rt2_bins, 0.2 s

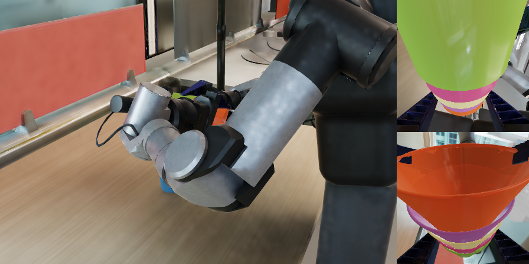R 382 -34 249, 18 96 19, -20 -15 97, 72. L 281 -58 221, -18 -93 -31, -20 -27 94, 77. Camera -108 927 618, 39 -84 -37, -91 -42 0

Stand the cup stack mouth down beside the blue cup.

0 128 128 128 129 128 128 177 128 128 128 129 127 129 164
